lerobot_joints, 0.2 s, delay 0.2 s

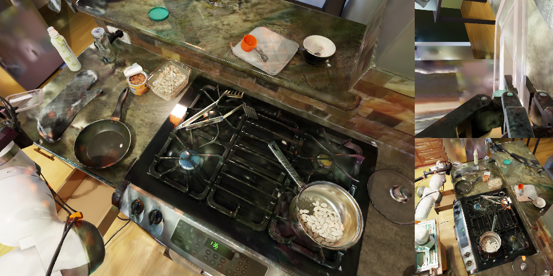R joints 53 68 32 -53 -116 141 3, 391 870 291, 71 58 -39, -24 -33 -91, 10. Camera 319 41 987, 42 21 -88, 49 -87 3
{"j1.pos": 53.3, "j2.pos": 68.5, "j3.pos": 32.4, "j4.pos": -52.9, "j5.pos": -115.8, "j6.pos": 141.4, "j7.pos": 2.7, "grip.pos": 11}

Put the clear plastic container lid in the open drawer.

{"j1.pos": 53.5, "j2.pos": 69.0, "j3.pos": 32.5, "j4.pos": -51.9, "j5.pos": -115.7, "j6.pos": 141.5, "j7.pos": 2.3, "grip.pos": 1}
